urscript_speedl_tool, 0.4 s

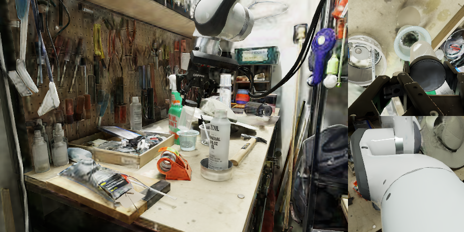R 56 98 741, -21 97 13, -96 -18 -23, 50. Camera 264, 0 18 98, 100 2 0

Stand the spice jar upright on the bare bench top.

speedl(in_tool([0.218, 0.095, -0.012, 0.14, 0.10, 0.38]), a=5)
rq_move(223)
